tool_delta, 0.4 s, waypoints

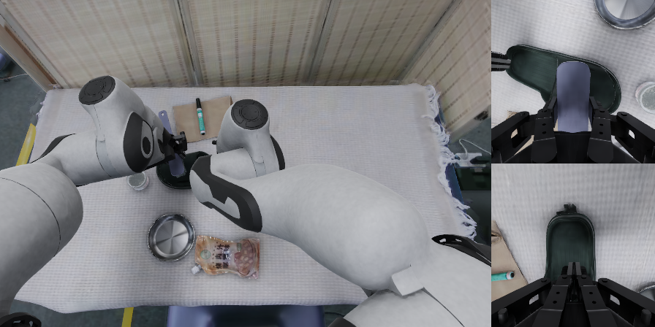R -55 799 302, -19 98 7, -1 6 -100, 1. L -196 762 312, 19 98 2, -93 18 -31, 35. Camera 910, 0 93 36, 100 0 0

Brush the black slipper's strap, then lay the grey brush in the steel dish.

R495493503503501501499 L489494515498499504465
